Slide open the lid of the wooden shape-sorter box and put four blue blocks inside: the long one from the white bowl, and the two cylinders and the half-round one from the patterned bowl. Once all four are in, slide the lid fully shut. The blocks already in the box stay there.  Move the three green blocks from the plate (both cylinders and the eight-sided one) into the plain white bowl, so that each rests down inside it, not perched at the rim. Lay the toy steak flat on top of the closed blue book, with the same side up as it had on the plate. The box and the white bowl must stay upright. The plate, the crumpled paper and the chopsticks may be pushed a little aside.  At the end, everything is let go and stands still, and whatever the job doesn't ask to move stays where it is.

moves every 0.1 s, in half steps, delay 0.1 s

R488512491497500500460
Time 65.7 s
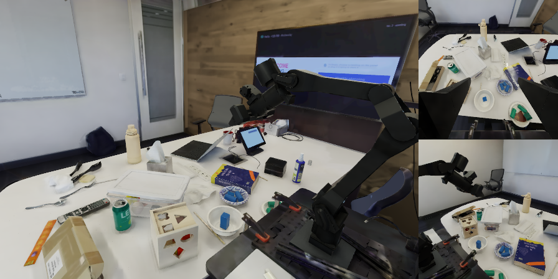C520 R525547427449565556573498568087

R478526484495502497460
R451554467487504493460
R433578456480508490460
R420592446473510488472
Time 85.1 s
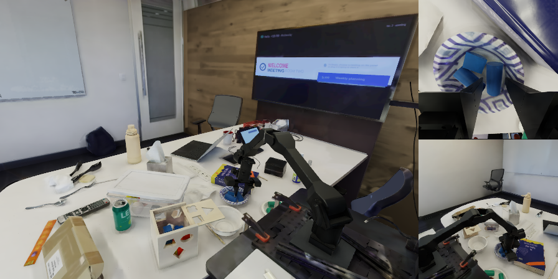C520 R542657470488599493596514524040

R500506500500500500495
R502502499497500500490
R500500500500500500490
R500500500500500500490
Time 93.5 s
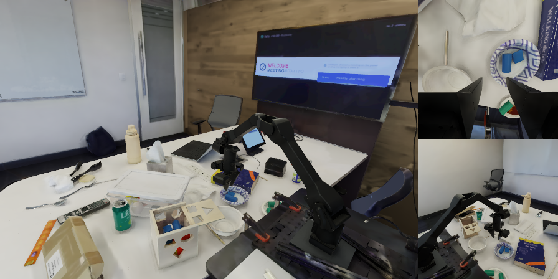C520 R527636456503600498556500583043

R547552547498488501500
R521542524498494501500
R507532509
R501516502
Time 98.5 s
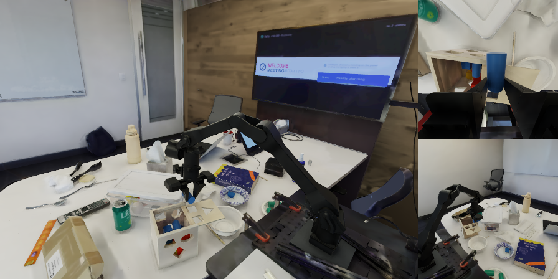C520 R481621408498600491585506553025

R426492425497514502500
R439496438498510501500
R462504461500506500500
R475506474
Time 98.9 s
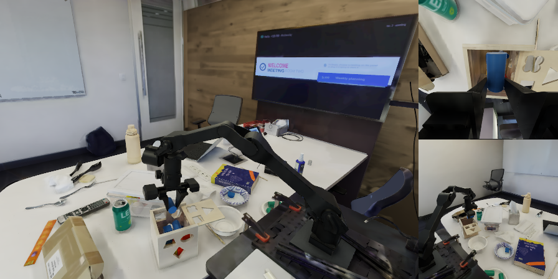C520 R468620394497600491589507545025

R490506490
R496500498
hold
hold
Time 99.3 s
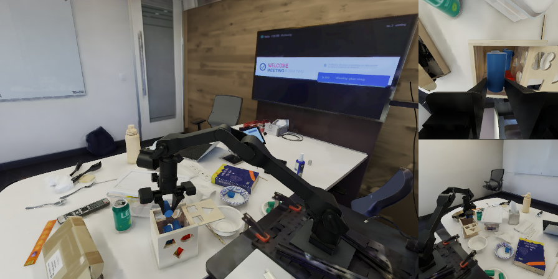C520 R466621391497600491589507544025

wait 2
R500516500
R500534500
R502554499
R500564500
R501566502
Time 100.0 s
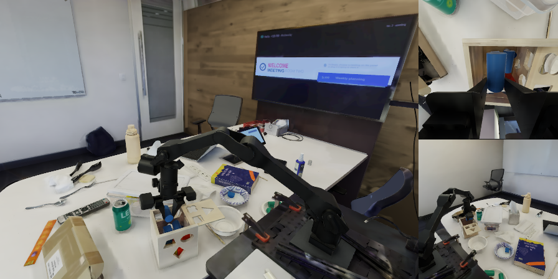C520 R466628391497600491589507544025

R500564500
R500548500
R502534499
R502516499500502500515
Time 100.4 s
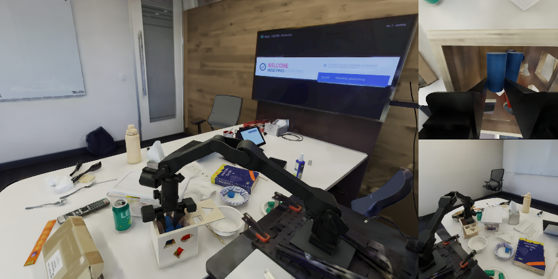C520 R467639391497600491589507544025

R500506500500500500515
R501500502500500500509
hold
hold
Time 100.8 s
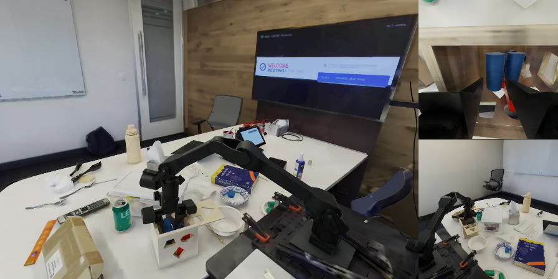C520 R467640391497600491590507544039

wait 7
R500482500
R500464500
R497440500
R497426500
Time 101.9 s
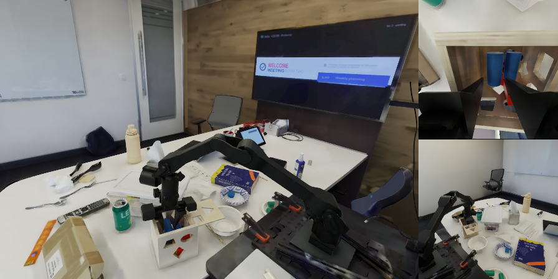C520 R467636391497600491590507544039

R517428522501494502500
R538438542501488502500
R568464577504482502505
R584482597505476503500
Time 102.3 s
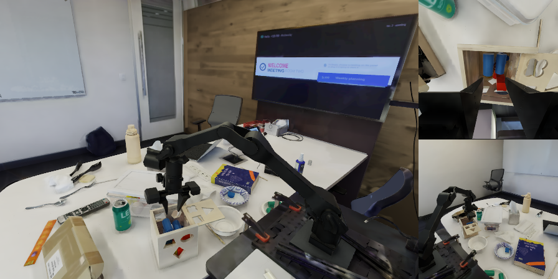C520 R473622399496600491586508550040

R592500608508470507500
R591508607508468507500
R589514603508464507500
R589516603509464505500
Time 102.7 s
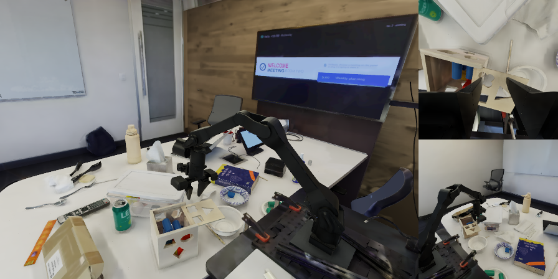C520 R489622418493600493575510566044

R590520605509464505500
R589522603508462507500
R589526603508462507500
R589530603508464507500
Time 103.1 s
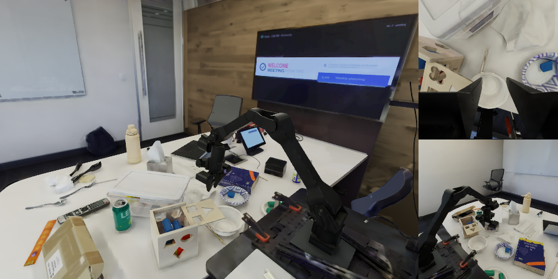C520 R509627442488599495552510585044

R586534603509466505500
R586538603508466507500
R582542601507468505500
R578544599507472505500
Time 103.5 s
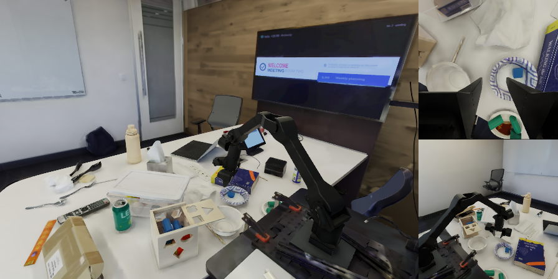C520 R524634460484599496533509594044

R562546579505480503500
R543550558502486503500
R516542530501492502500
R504532512
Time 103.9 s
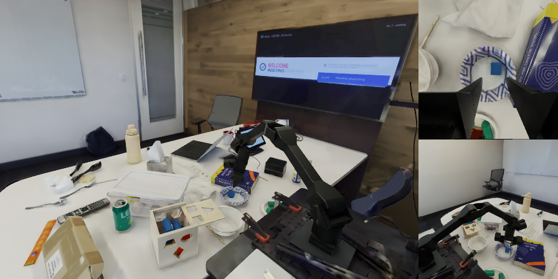C520 R535643474481598496520508598044

R498516501
R496504501
R498500501
hold
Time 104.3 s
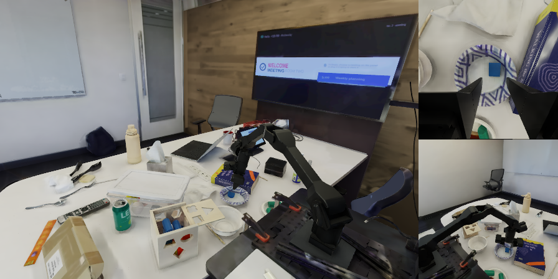C520 R535646475481598496519508598044

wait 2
R493518501498502501500
R490534503496506501500
R487548500496504501500
R486550501
